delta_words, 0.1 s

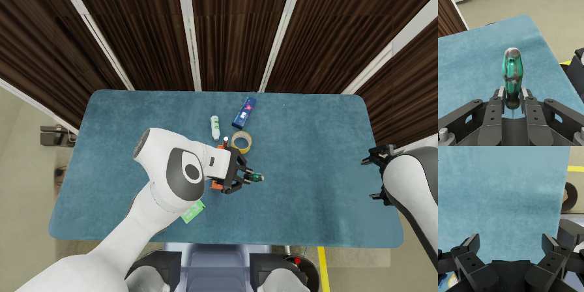R 420 549 102, 0 100 0, 1 0 -100, 85. L 84 591 120, 74 67 -7, -22 14 -96, 20. Camera 848, 0 94 34, 100 0 0

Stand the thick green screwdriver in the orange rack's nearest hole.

R right 0 L left 47 up 14 near 1 tipnear 5 ccw 2 tipright 12 close 19
